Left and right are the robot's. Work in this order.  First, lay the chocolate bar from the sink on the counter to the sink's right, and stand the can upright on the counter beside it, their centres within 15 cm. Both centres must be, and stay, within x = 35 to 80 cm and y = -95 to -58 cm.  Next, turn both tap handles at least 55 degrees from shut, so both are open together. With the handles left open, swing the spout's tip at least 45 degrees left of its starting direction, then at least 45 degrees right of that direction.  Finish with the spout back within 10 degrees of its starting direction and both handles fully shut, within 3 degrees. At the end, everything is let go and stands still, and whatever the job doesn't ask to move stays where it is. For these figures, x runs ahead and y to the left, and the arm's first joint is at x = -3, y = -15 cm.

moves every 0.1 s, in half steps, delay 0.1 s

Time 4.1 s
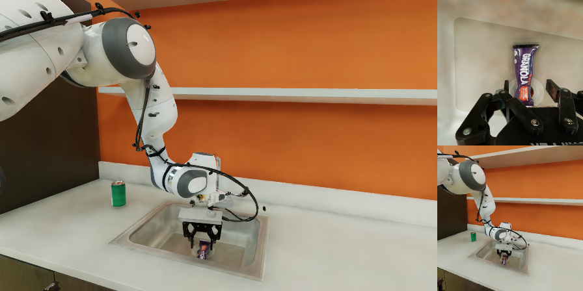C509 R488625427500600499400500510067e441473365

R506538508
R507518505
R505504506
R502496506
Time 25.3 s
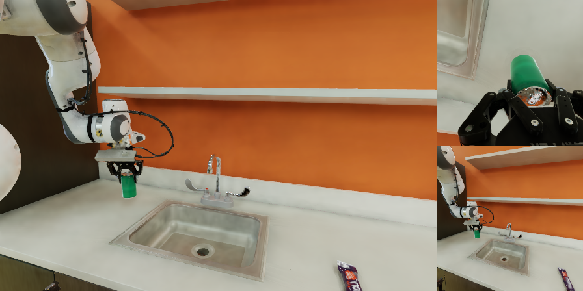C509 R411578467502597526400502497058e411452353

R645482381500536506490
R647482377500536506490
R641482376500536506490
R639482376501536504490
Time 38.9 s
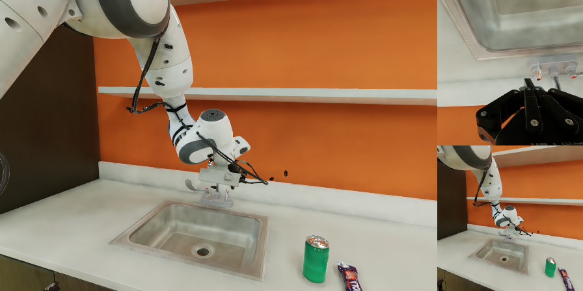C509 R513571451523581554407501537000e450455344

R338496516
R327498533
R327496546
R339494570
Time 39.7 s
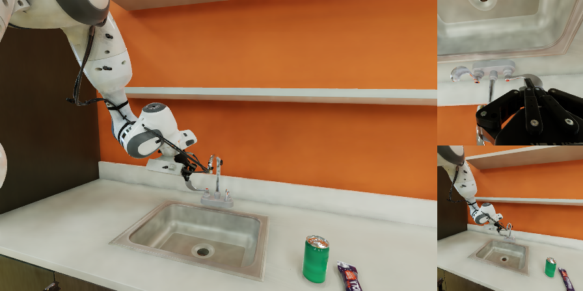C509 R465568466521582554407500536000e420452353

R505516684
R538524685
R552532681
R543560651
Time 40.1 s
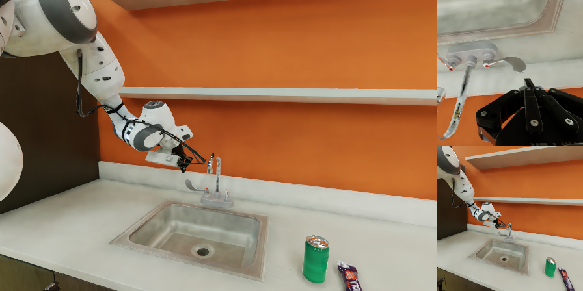C509 R465567488521581554407498538000e412463362

R527584626
R515604592
R508614572
R500596537
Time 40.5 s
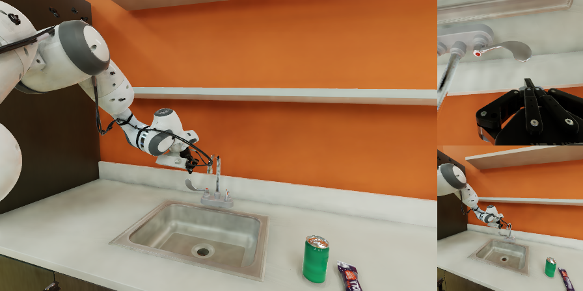C509 R469575499522581554408500538000e412475371

R493572511
R488542473
R482522442
R482512410
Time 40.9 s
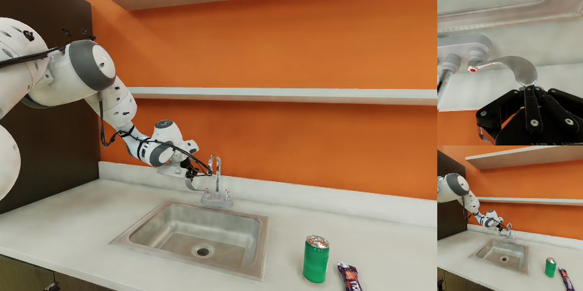C509 R469584499523581554408501539000e414481373

R480506386
R490504373495494504500
R500504367495494504500
R515500375495494504500
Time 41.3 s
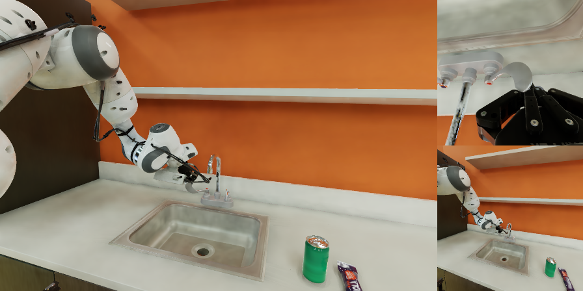C509 R471585484525580555408501539000e420471368

R524500386495494504500
R500484401494494505500
R478464414494494502500
R462440430497494500540
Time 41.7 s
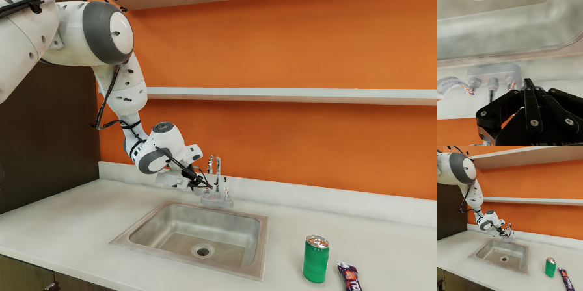C509 R476583469523581553408500540000e428461361

R454420442500494500540
R489422447501496502540
R527430448500500503540
R565442450498502504540
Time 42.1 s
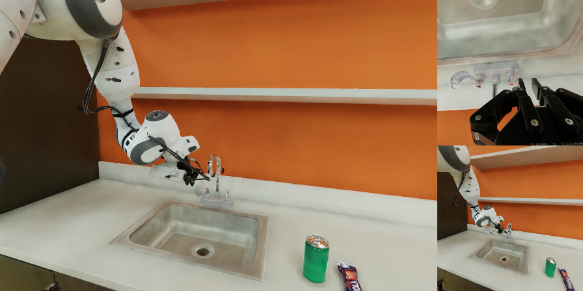C509 R474571462523580555408500540030e428453352

R585454455498502507535
R577466467497500505526
R557476478498496504516
R523488494498494504507
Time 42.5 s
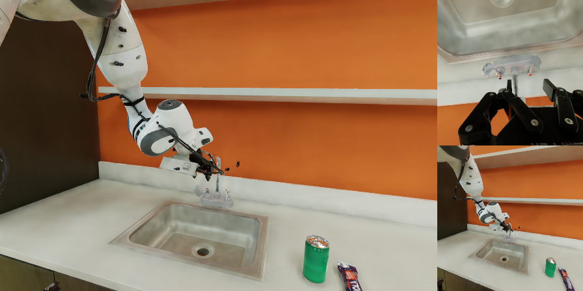C509 R488565455525581554410498544066e431448346

R498496504500492503500
R486502509498492501500
R484504509498492501500
R488502507498494501500
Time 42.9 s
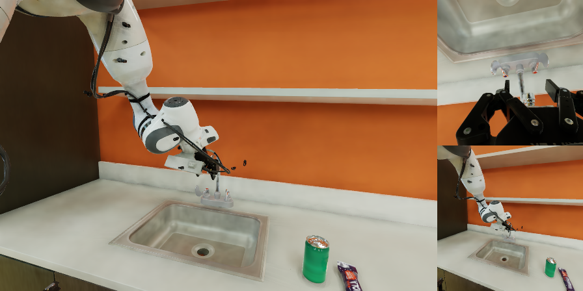C509 R489564455524581554410497543065e433447344

R492502506498494501500
R495502504
hold
hold
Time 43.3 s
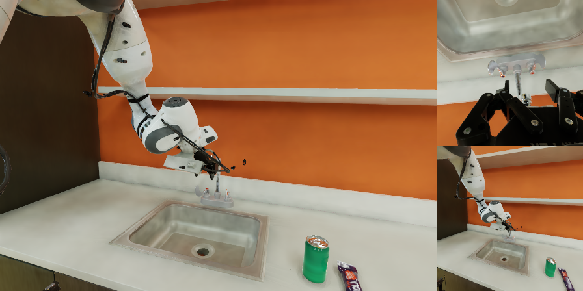C509 R488564455522581554409498541065e434447344

hold
hold
R498498504
R498498504
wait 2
R508498519
R514500535
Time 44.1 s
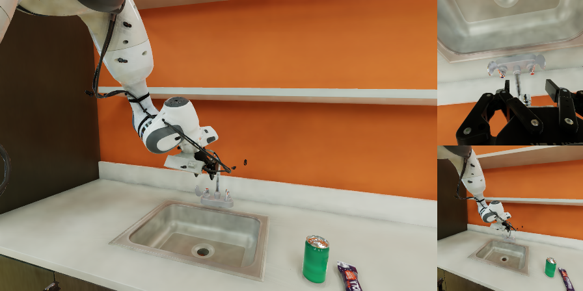C509 R488564455521581554409497540065e434447344

R525500555
R534504571
R536512577
R536518574
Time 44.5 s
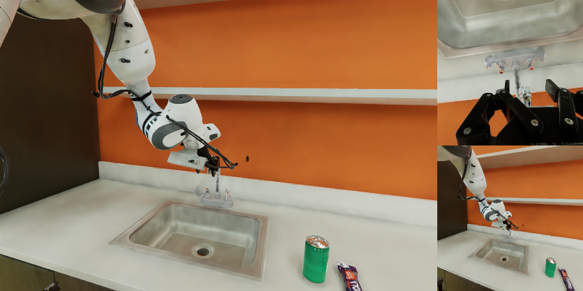C509 R490562462520582554408496540065e433449347

R516520562501508502471
R497518552502514506471
R470514554506526510473
R452510561509536516484
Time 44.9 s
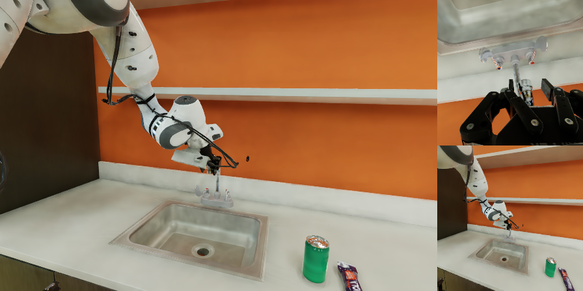C509 R490563468520582554411492545043e430452352

R448508581511548522494
R449508601513556525500
R466506609515556524500
R483506613514552520500
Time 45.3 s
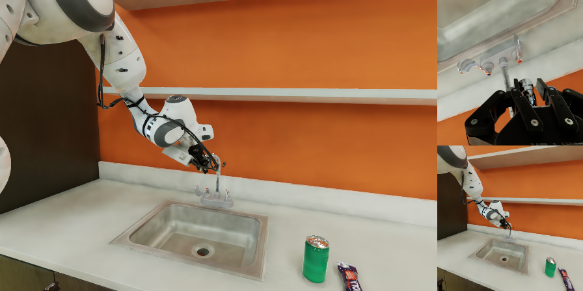C509 R482563476523583551428479566037e421456357

R499508598513540513500
R508506584512532508500
R509506563509520505500
R507506546507510502500
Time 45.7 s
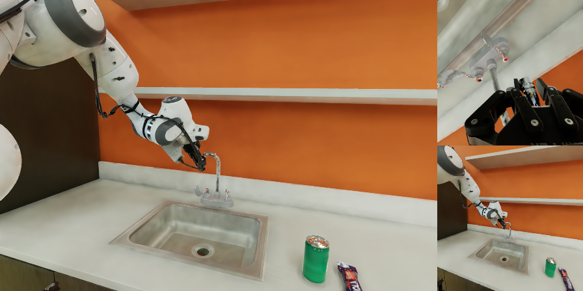C509 R482563485526583550443471577037e415463363

R502502537504504499500
R499502530
R501502510503496495500
R504502492501488492500
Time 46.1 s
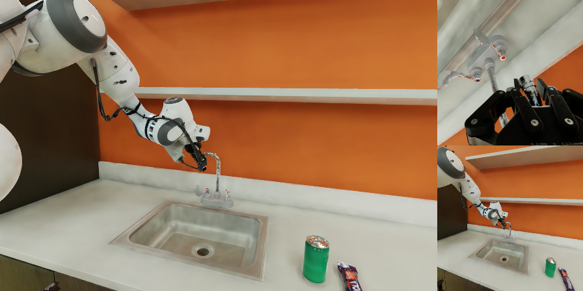C509 R483563487526582550445470578037e415464364

R509504461498476486500
R513504432496464480500
R524502404491450474500
R534498385488442471500
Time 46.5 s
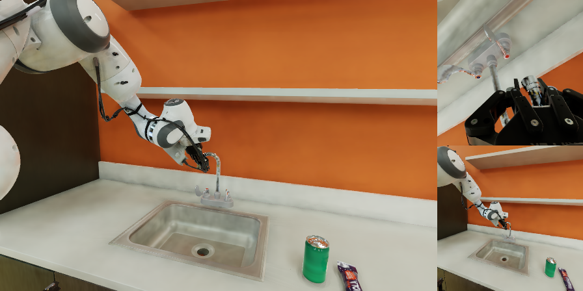C509 R484564485526582552435475571037e418463363

R557496382486436468500
R575496387485432463500
R593492412487430459500
R602492435487428456500
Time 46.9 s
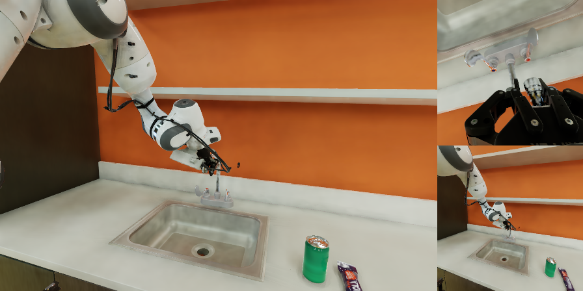C509 R492565472520582554413489549037e431456355

R603492471488430458500
R600494497489430459500
R584496529490436464500
R577500548493442467500
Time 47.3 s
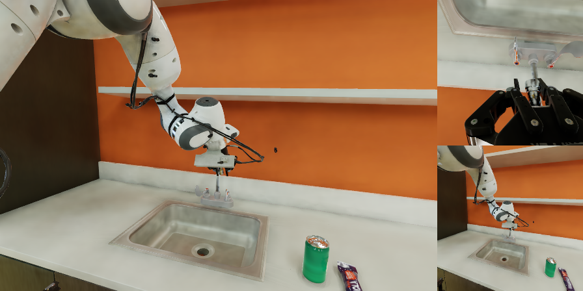C509 R508563466516582555401511513037e446456349

R563504554495456473500
R551506554499466477500
R533506543500476484500
R521506532502484490500
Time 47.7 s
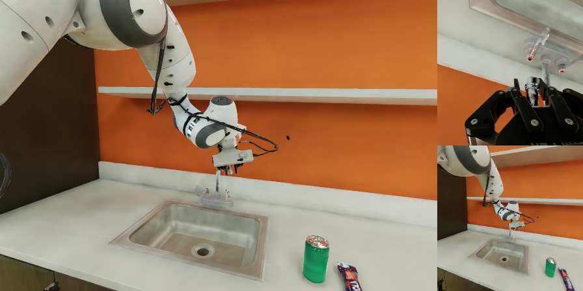C509 R515563471515582555402521495037e451460349

R515506521502490493500
R513504515502494496500
R496504501502500499500
R478504490503506500500
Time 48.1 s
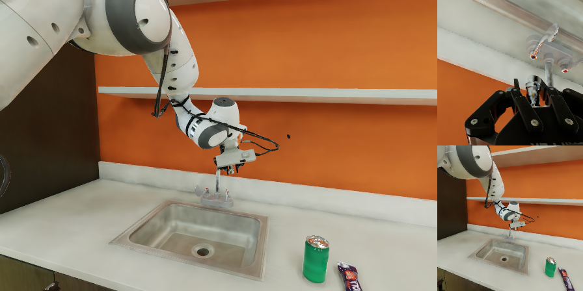C509 R516563472514582556403522493037e452461350

R454506473505520509500
R431506458507532515500
R409502454508546522500
R392498455509556526500
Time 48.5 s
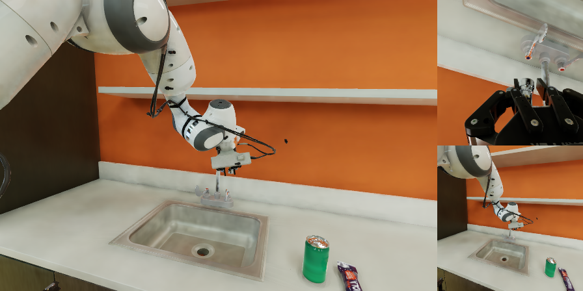C509 R512564471516581556401516505037e449459350

R385498469509558529500
R385498484509556529500
R407496489508546522500
R434496487509538516500
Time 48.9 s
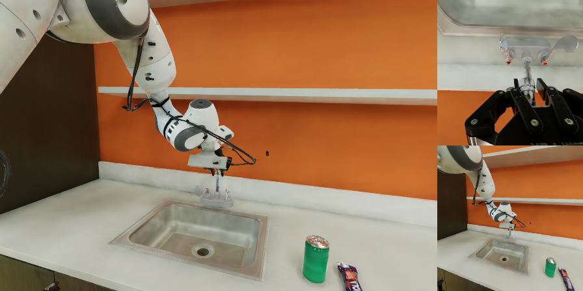C509 R499565469518582555404502528037e441456351

R465494483505526509491
R485496479504518505491
R495496475501512502492
R494496477501508502500
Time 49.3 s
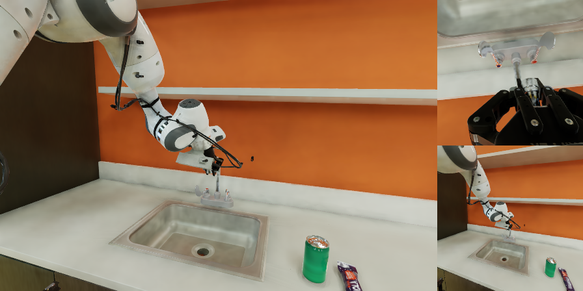C509 R494565470519582554408496539028e435455353

R493494480502506499500
R493494480502506499500
R495494481
R494494487
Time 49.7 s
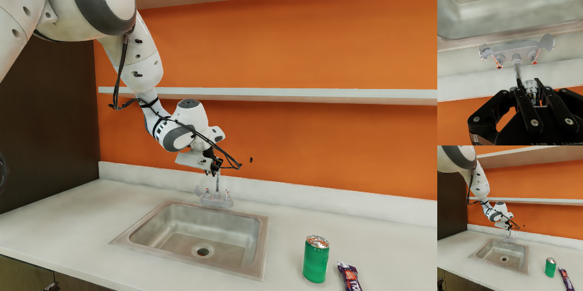C509 R493565469521581554409496541028e434454352

R498496491
hold
hold
R503502503
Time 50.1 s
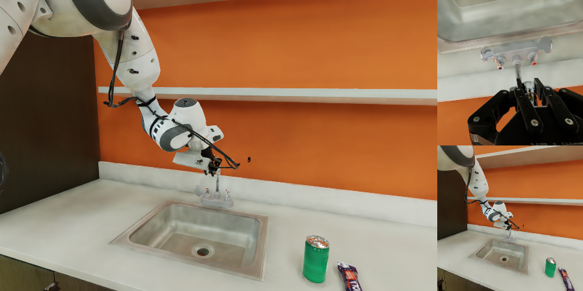C509 R492564467521581554409496541028e433453351

R496502493500500500514
R492502481500500500514
R484502459500498500513
R474500444
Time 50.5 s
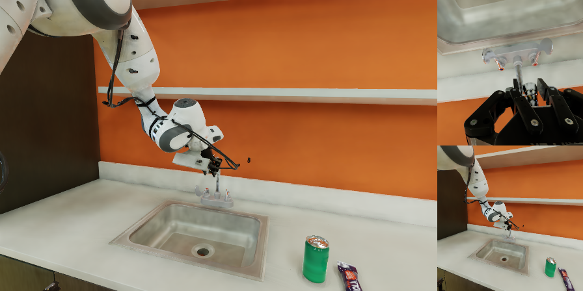C509 R492565465522581554410496543042e434452350

R472496442
R476494447499494498500
R485492463499494498500
R490492479499494498500
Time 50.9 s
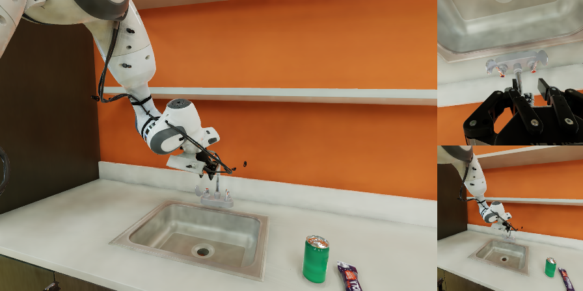C509 R489565457522581554410496543042e434449346

R496494493
R499496498
hold
R500498503
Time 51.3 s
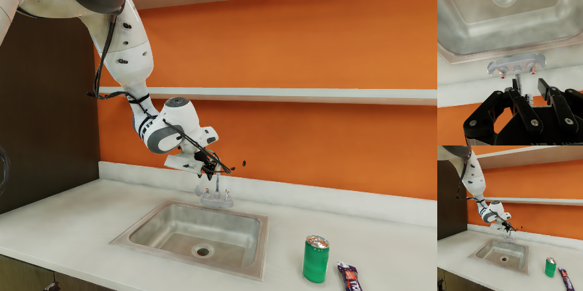C509 R488565456522582554410496543042e434448345

R501496504
R503496503
R501498504
hold
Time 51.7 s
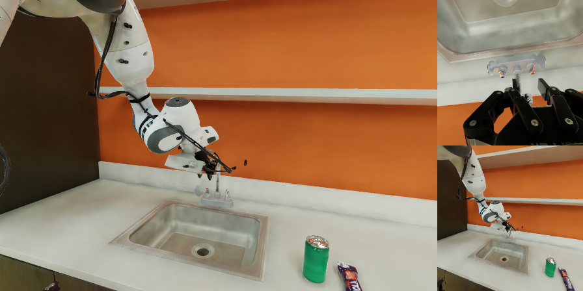C509 R488564456521581554409497541042e434448344

hold
hold
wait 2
R494516502500498500460
R488530502502498499460
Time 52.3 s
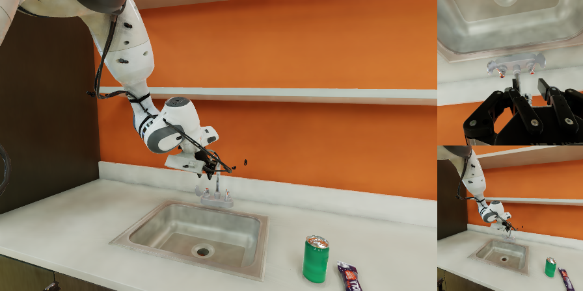C509 R488564456521581554409497540040e435448345

R482556500500496497460
R478578495499496496470
R478594502498496494480
R482598513499496493490
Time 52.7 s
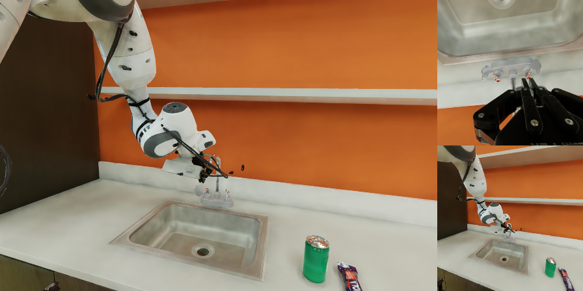C509 R484571456520581555408497538000e438451347

R494588536500496494500
R505578559
R501556572
R489538577
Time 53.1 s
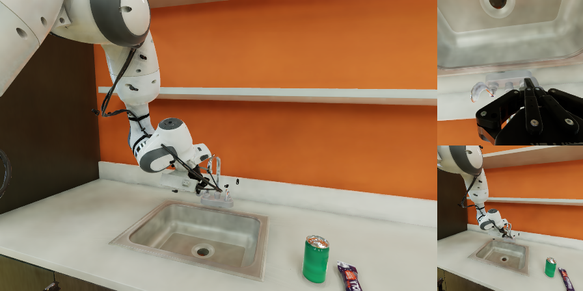C509 R482582459520582554407498537000e440457353

R460526580
R434518584
R427514590
R426512599
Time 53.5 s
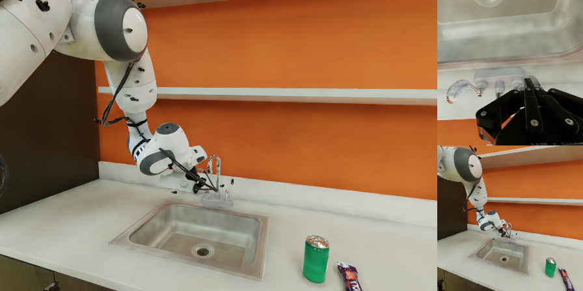C509 R475584469521581555406500535000e434463360

R445512593
R465512586
R485514570
R499516555
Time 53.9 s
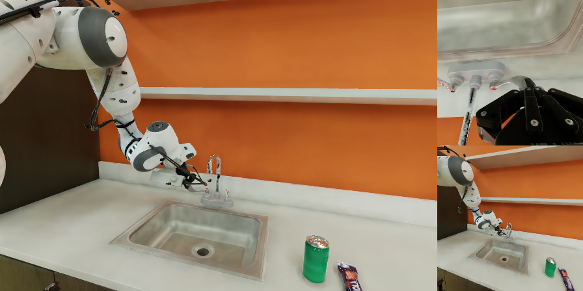C509 R466584480520581556406500535000e423466365

R507516546
R509514542
R508512540
R505512540
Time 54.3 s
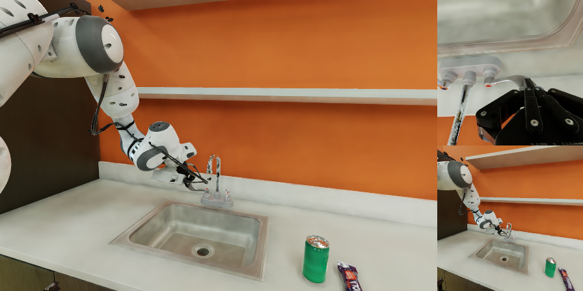C509 R467584485521581556406499535000e421469367

R501512533
R500510528
R506506513
R513504497
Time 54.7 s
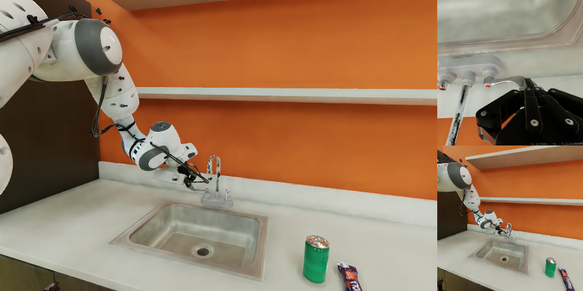C509 R468585485521581555407500536000e421470368

R529500463
R542498428
R559494383
R566488348
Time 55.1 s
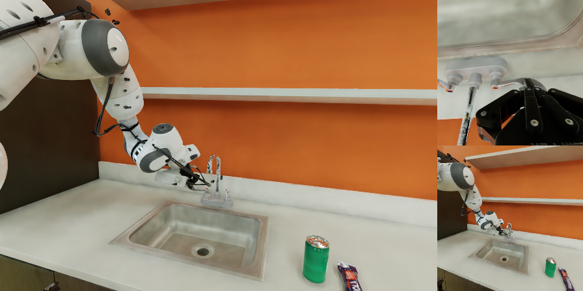C509 R473586480522580556407499538000e429468365

R587486351
R601486365496494498500
R616494402496494498500
R621504433497496497500
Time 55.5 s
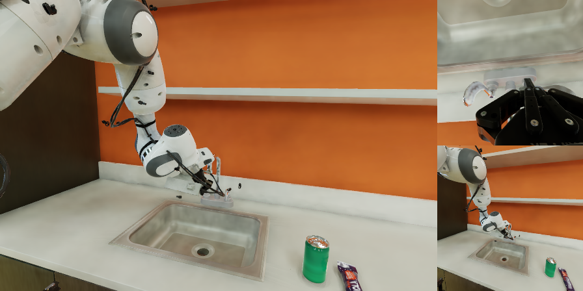C509 R488585463522580555408498538000e444463356

R606508474
R588514505
R583516522498494501500
R591518528498494501500
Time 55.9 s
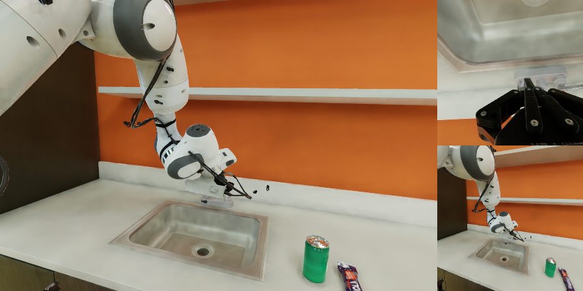C509 R506583456523580555408500539000e455462349

R605520535
R616522541
R604522549
R589522556
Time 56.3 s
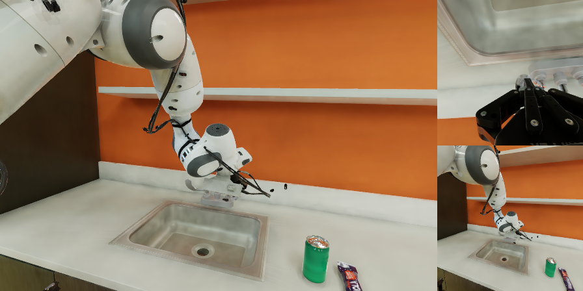C509 R520583459522581555407499538000e459467349

R562524552
R543524548
R527524545
R519524541
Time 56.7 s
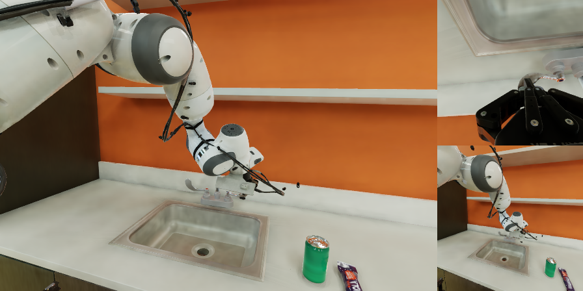C509 R529583465521580556407499537000e462473352

R517522538
R515522537
R514520530
R513516531
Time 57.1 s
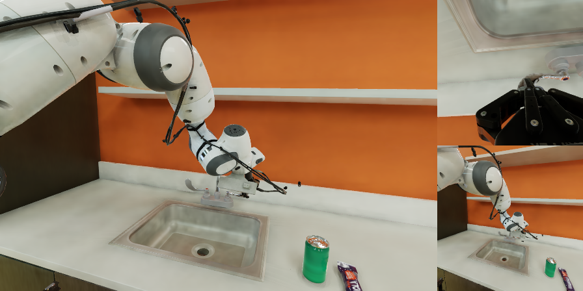C509 R530584467520581555407499536000e461475354

R506508516
R498502504
R485490476
R472476448
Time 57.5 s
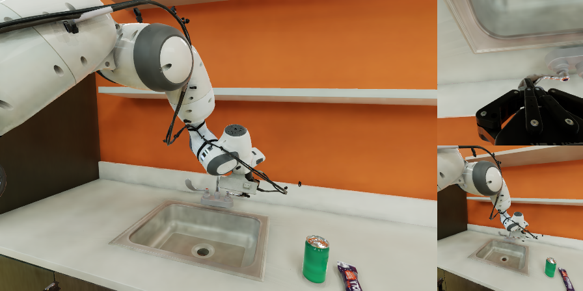C509 R530584467520581555407499536000e461473353

R445452418499502498540
R420436392497500500540
R393414388494498500540
R373400392494498500540
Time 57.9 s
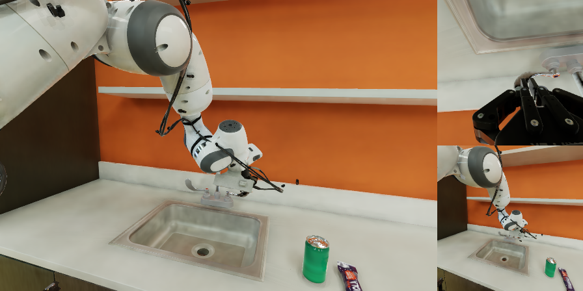C509 R526577461521579557407498537016e460466348

R365394402494498500540
R363394408494500500540
R380408416494502500540
R398420421494504500538
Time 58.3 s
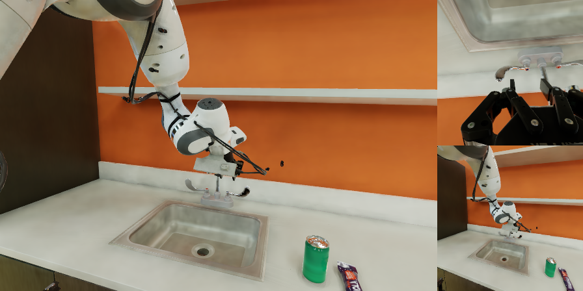C509 R506559451520579557406499534058e448448336

R421442433496506501529
R437460446494506502519
R461480460495506504510
R477494470495504504500
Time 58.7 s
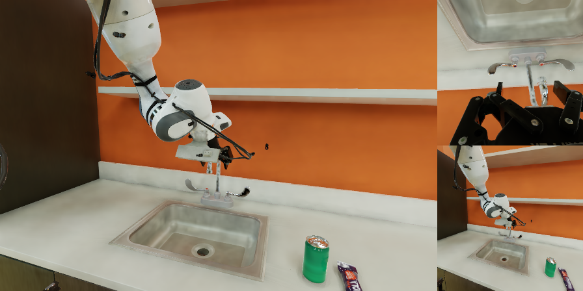C509 R497550445522579557406501535088e438440330

R489502478497504505500
R493508482497504505500
R496508485497504505500
R494506487497504505500
